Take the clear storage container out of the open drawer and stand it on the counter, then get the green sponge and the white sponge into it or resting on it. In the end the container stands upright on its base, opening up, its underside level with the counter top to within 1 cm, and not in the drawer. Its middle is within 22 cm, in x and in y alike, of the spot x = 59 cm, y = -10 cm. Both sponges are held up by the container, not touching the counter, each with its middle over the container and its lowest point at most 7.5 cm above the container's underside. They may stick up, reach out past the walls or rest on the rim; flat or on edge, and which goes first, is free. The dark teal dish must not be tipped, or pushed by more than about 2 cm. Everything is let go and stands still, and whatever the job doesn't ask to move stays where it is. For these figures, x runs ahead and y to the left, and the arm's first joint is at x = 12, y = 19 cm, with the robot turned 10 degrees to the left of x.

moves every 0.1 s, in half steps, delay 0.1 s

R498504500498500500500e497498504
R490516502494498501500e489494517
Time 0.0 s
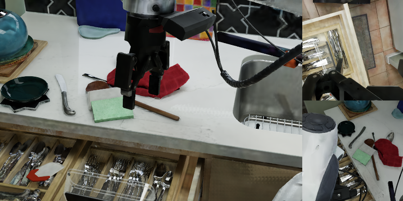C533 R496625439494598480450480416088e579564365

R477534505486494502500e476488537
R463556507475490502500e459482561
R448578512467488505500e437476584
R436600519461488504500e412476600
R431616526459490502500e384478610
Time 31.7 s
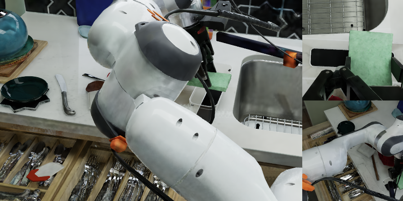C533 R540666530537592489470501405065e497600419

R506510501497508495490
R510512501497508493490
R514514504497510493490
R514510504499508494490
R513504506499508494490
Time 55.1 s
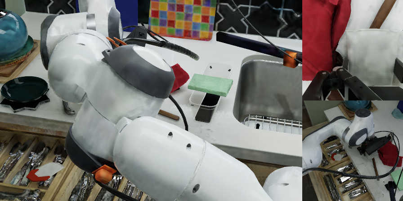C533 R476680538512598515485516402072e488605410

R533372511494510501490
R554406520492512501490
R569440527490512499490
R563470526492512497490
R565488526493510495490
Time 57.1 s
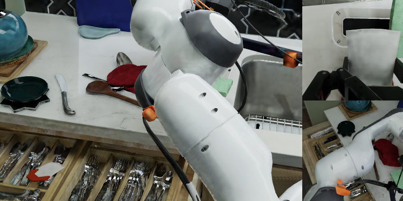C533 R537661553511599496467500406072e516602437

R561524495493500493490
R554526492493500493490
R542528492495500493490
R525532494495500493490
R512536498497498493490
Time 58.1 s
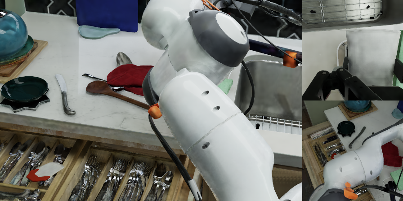C533 R548667551512599492466496406072e518603439

R497530508
R497524508
R497520508
R495518507
R495516505
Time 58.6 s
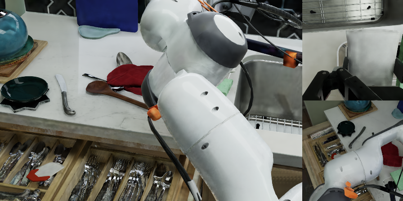C533 R548669551513599492467497406072e518604439

R495512503
R500504502
hold
R502498500
R502498500
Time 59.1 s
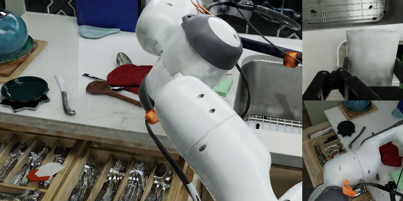C533 R547670552514599493467498406072e516606439

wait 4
R500502500
R500506500
R500506500500500500514
R500504500500500500510
R500504500500500500510
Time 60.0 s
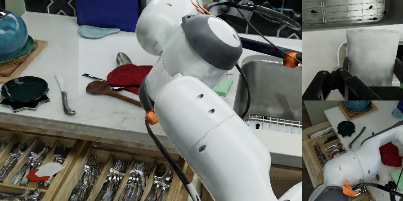C533 R548671552514599493467498406078e516606439

hold
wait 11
R488474502
R477450507
R450424511
R426404509
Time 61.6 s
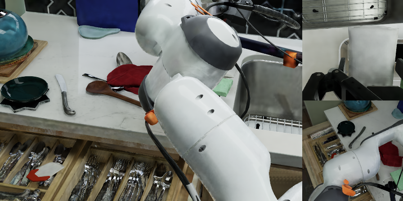C533 R545668553515599494469499405082e517606440

R404392508498504502506
R394388508496506499506
R426418505496506499505
R461450504496506499500
R494480501496508499500
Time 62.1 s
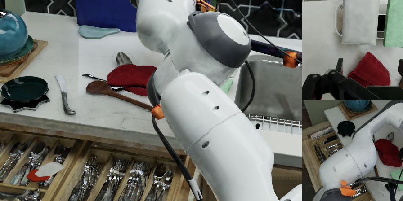C533 R528652555514599495470499405088e521605441

R506494499496508499500
R507498497496508499500
R501498496496508497500
R498496498496504497500
R496496501
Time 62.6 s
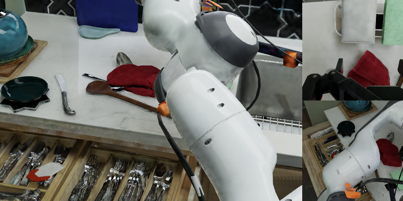C533 R529652554513599493467497406088e524606443

R496496501
hold
hold
hold
hold
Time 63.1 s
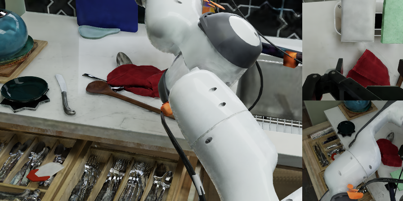C533 R528651555514599492467497406088e525607444

R504500499
hold
hold
hold
hold
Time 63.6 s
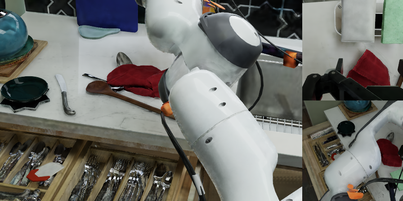C533 R528651555514599492467497406088e525607444

hold
hold
hold
hold
hold
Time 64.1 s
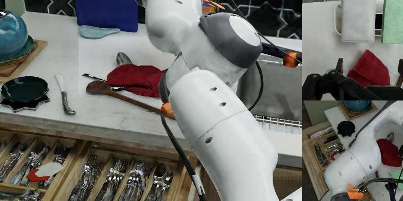C533 R529651555514599492467497406088e525607444

hold
hold
hold
hold
hold
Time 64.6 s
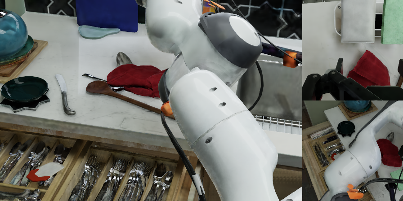C533 R529651555514599492466497406088e525607444

done
